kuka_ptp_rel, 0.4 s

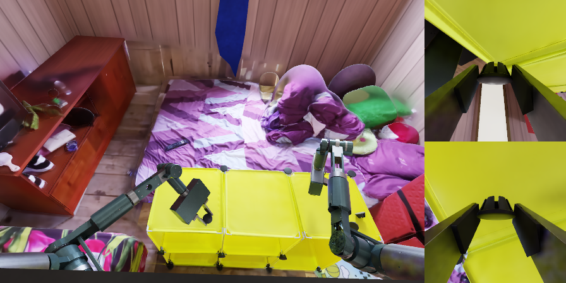R joints -69 95 114 -69 -27 86 92, 552 -456 63, -8 -23 -97, -93 37 -1, 39. L joints -104 -102 128 -64 -37 78 -91, 413 17 50, -29 -53 -80, 86 -52 4, 39. Torso joints 136. Base. Camera 108 -1 878, 66 0 -75, 2 -100 2

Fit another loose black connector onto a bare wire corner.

R: PTP_REL {A1 -20.77, A2 -3.18, A3 -7.61, A4 -28.03, A5 17.23, A6 0.84, A7 -25.28}
R: GRIP(32.9)
L: PTP_REL {A1 10.20, A2 11.47, A3 9.95, A4 -25.81, A5 16.04, A6 -1.07, A7 -0.06}
L: GRIP(33.5)
SET_base({forward 0.3, left 0.1, turn_left 0.02})
